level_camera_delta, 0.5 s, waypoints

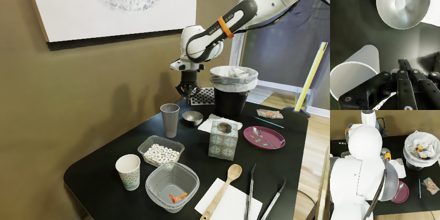R 102 366 774, -3 100 -2, 94 2 -35, 3. Camera 562, -2 47 88, 100 4 0

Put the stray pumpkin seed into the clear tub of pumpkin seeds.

R403512327501526496497
